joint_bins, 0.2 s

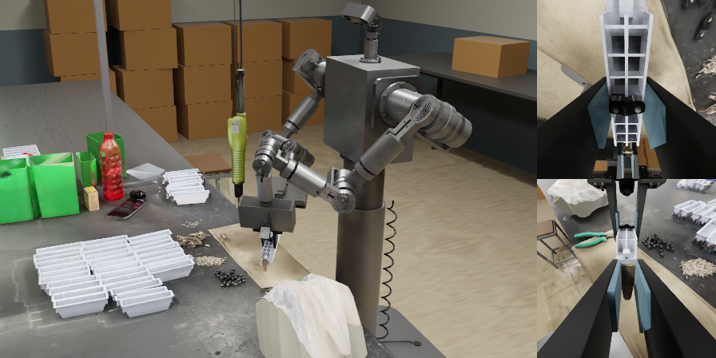R joints 134 -95 -4 91 2 -52 -125, 341 93 116, 45 69 -57, 84 -55 0, 11. L joints -122 -113 107 -84 -13 123 -91, 394 177 96, -18 -29 -94, 84 -55 1, 24. Camera 942 1678 871, -32 -88 -34, -94 34 0

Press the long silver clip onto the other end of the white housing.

128 128 128 127 128 129 128 0 128 128 128 128 128 128 128 43
